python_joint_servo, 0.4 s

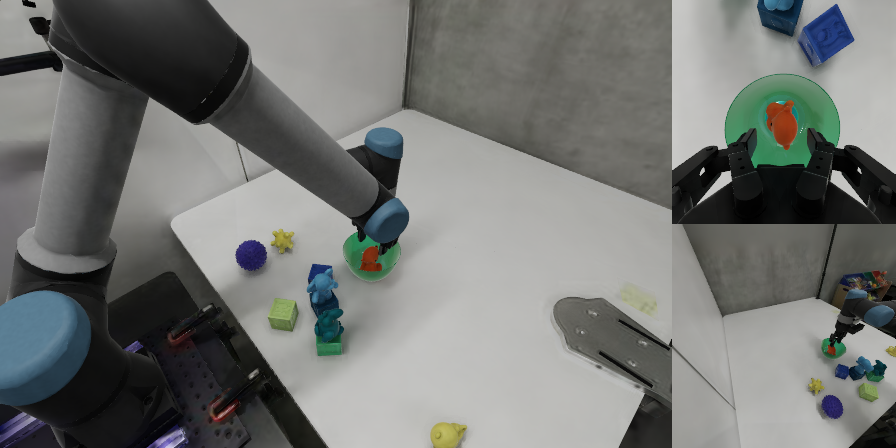R joints -193 -54 106 -139 -88 -198, 593 3 111, -4 4 -100, -8 100 4, 58. Camera 162 -397 728, 45 57 -68, 75 -65 -5
arm.servo_j([-3.376, -0.946, 1.858, -2.429, -1.543, -3.456])
arm.gripper.move(0.058)

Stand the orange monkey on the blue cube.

arm.servo_j([-3.372, -0.936, 1.850, -2.430, -1.539, -3.457])
